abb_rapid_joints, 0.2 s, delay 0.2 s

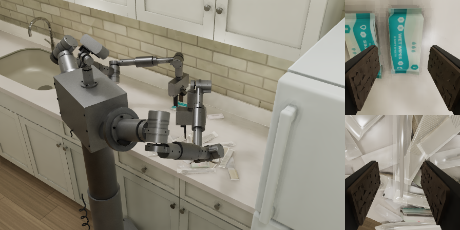R joints 153 -100 -107 -70 35 115 -4, 432 -61 84, -1 1 -100, 81 -59 -1, 40. L joints 29 89 -62 -59 -46 97 28, 598 259 59, 1 1 -100, -95 -32 -1, 47. Camera -553 -1268 1275, 48 67 -56, 81 -59 0
T_ROB_R: MoveAbsJ [152.8,-100.3,-106.5,-70.4,35.1,115.1,-3.6], vmax, fine, tool0;
T_ROB_R: g_MoveTo 40.5;
T_ROB_L: MoveAbsJ [29.4,88.8,-61.6,-58.8,-45.8,97.4,28.1], vmax, fine, tool0;
T_ROB_L: g_MoveTo 47.4;

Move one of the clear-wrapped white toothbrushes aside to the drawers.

T_ROB_R: MoveAbsJ [150.9,-100.7,-108.0,-68.6,34.3,111.4,-3.8], vmax, fine, tool0;
T_ROB_R: g_MoveTo 40.2;
T_ROB_L: MoveAbsJ [29.9,88.9,-61.6,-58.9,-45.7,97.0,27.9], vmax, fine, tool0;
T_ROB_L: g_MoveTo 47.2;
